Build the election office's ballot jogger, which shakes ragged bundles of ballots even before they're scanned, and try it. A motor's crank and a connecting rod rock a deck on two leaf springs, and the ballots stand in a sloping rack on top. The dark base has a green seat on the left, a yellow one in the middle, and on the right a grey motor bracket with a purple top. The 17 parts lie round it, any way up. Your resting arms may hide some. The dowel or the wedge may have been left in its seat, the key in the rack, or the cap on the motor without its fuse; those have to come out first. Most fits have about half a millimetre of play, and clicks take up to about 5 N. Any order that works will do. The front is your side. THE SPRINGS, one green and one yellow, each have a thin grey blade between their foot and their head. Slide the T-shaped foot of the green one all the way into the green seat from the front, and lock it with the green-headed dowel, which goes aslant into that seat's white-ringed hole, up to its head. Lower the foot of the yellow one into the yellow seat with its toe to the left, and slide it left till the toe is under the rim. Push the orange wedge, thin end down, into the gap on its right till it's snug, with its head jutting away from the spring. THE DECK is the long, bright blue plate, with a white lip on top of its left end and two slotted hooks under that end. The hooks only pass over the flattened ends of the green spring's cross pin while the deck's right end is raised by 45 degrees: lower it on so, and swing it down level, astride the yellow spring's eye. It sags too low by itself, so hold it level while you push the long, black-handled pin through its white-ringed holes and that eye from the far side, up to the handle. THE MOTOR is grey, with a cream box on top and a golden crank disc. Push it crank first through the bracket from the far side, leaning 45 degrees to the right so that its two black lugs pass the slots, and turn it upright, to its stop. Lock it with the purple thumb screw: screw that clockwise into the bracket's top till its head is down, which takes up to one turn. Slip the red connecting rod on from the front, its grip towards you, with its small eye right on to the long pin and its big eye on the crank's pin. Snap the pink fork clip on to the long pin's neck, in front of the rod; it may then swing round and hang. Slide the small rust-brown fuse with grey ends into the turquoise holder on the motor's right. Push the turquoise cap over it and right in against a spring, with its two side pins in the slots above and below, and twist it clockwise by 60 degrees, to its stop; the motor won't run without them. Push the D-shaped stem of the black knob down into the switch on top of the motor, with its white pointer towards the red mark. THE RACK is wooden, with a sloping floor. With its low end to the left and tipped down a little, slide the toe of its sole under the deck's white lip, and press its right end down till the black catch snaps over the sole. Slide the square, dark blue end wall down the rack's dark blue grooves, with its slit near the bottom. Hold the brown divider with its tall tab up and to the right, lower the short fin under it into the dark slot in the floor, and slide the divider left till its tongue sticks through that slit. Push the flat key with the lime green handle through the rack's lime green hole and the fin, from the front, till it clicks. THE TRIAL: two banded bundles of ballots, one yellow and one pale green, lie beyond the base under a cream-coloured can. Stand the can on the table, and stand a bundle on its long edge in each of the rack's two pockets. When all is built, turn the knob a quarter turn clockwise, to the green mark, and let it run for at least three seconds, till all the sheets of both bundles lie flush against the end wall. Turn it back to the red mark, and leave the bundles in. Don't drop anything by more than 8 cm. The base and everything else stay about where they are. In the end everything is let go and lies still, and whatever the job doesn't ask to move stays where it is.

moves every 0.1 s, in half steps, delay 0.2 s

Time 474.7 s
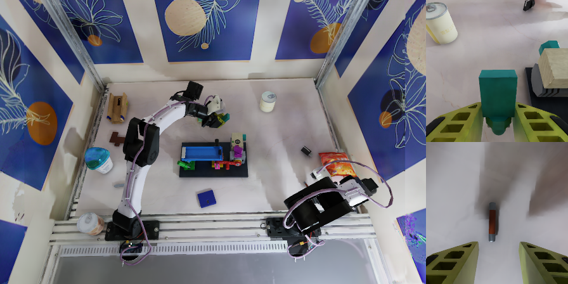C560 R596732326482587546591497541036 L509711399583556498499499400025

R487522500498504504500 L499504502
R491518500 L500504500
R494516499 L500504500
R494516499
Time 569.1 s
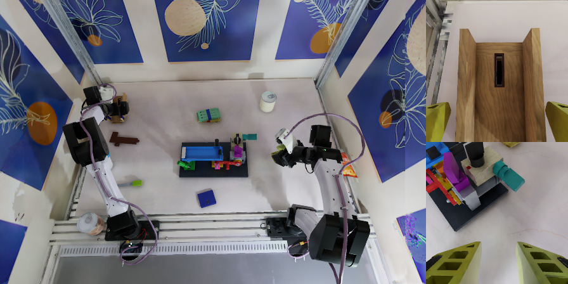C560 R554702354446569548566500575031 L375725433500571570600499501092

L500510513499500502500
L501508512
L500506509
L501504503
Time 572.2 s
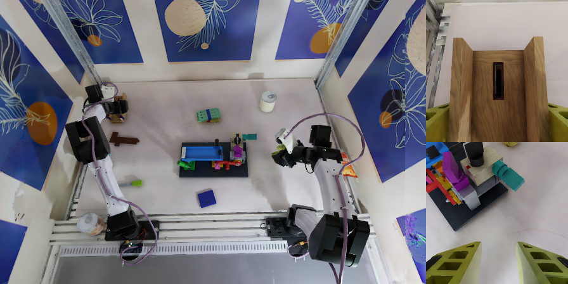C560 R554702354447570548566500575031 L375726436500572569600499501074

L582392453503538499490
L590386454507542499490
L572398470512534499490
L568404468512534499490
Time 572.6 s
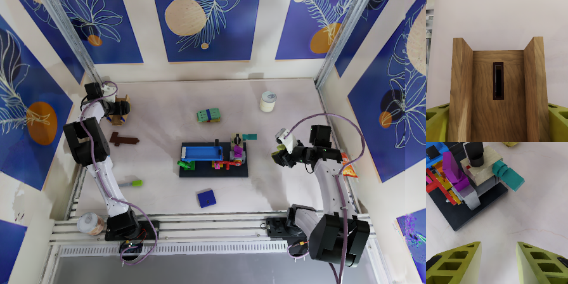C560 R554702354447570548566500575031 L381721429507577563600498491074

L570410460510534498490
L580408449508538497490
L567410461511532496490
L572404461513534495490
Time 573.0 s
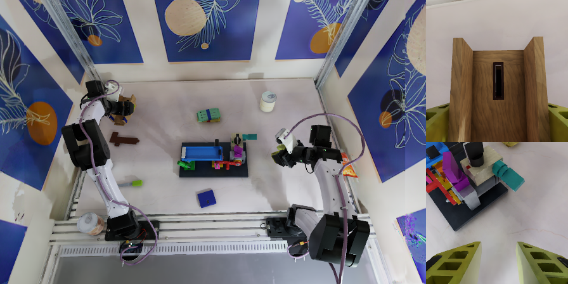C560 R554702354447570548566500575031 L390715424516578561598497478074

L574404456513534495490
L584406445512538494490
L572414457512532494490
L574412456512534494490
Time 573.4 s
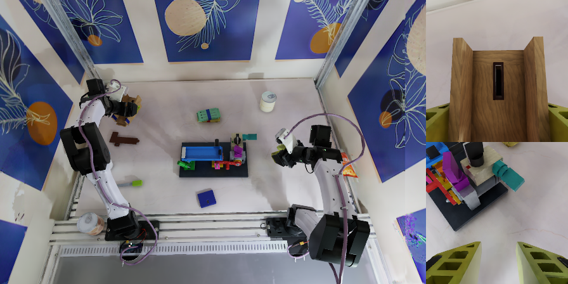C560 R554702354447570548566500575031 L398709419524577559594496467074

L576414452512534494490
L584410440510536494490
L571418449511530492490
L573414448513532491490
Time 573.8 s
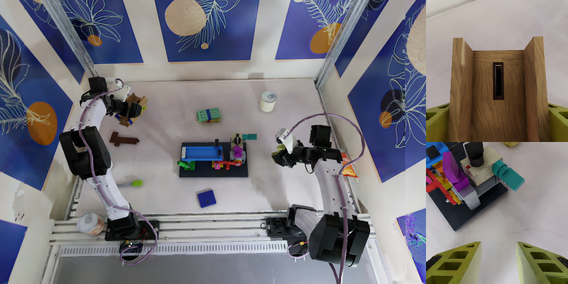C560 R554702354447570548566500575031 L407703414532577555589495455074

L575416445513534491490
L583414438511536490490
L571422448511532490490
L574420447513532491490
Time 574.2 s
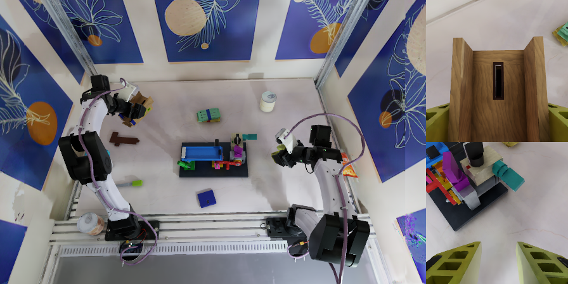C560 R554702354447570548566500575031 L415697409539576552583495445074

L578420444514534489490
L585416438514536489490
L596420433517540488490
L601428428518542486490
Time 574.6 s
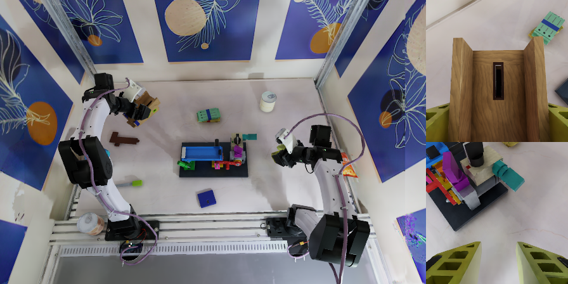C560 R554702354447570548566500575031 L424691404546575548576495435074

L595438430518542486490
L593452429516542485490
L593460431516542485490
L594464427516542485490
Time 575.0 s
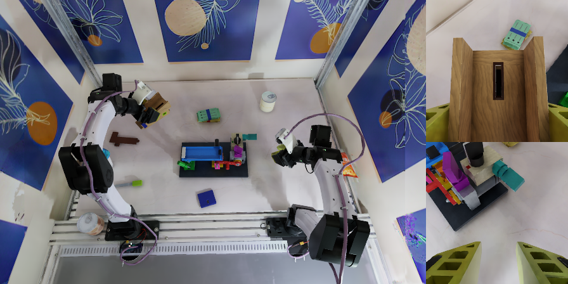C560 R554702354447570548566500575031 L437687397555572543564497423074

L595462430517542484490
L594458432519540483490
L593456436519540483490
L567452452519530483490
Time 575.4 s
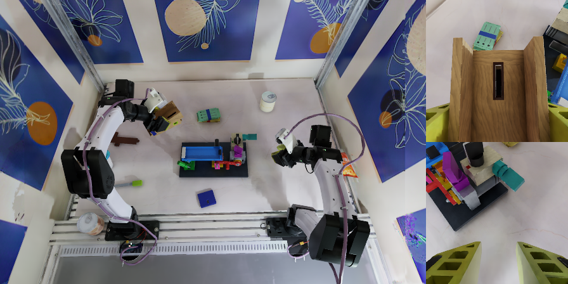C560 R554702354447570548566500575031 L450689388563571532550494414074

L566452454519530483490
L571456449519532483490
L585460438518538480490
L571456448518532482490
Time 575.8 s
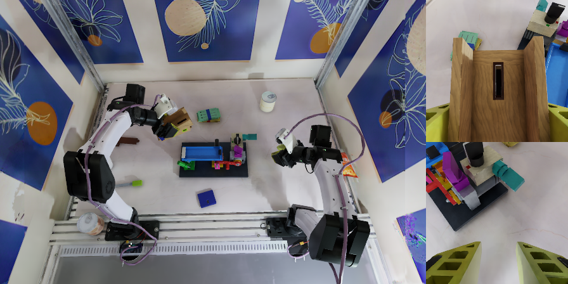C560 R554702354447570548566500575031 L460690381568569525539495408074

L569454449517532479490
L569454449517532479490
L582458439517536479490
L565456447515530478490
